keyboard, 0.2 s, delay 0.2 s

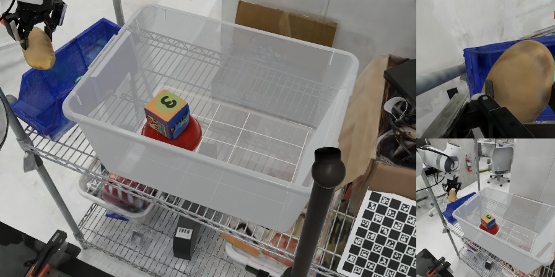R -399 667 777, -28 96 -1, 66 21 72, 57. Camera 907, 0 80 60, 100 0 0

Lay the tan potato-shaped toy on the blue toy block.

> d30 r16 s10 i2 q6 l2 x40
